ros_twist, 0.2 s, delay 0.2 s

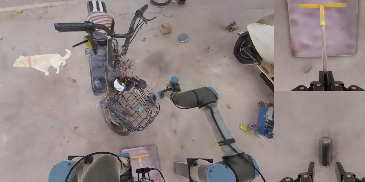R 741 -312 45, 0 0 -100, -99 -13 0, 37. L -74 -28 332, -2 0 -100, 13 -99 -1, 9. Camera 77 21 1467, 43 1 -90, 2 -100 0

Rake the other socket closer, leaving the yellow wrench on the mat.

right_twist: {linear: {x: 0.000, y: 0.000, z: 0.000}, angular: {x: 0.00, y: 0.00, z: 0.00}}
right_gripper: {position: 0.037}
left_twist: {linear: {x: 0.099, y: 0.132, z: 0.165}, angular: {x: -0.01, y: 0.24, z: -0.01}}
left_gripper: {position: 0.000}
